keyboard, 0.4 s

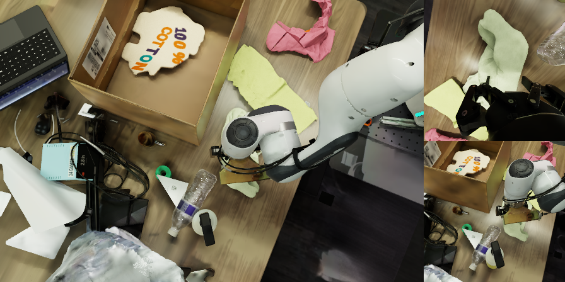R 80 1125 189, 2 100 3, -99 2 -11, 87. Camera 1153, 1 98 20, 100 -1 0

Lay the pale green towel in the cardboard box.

-
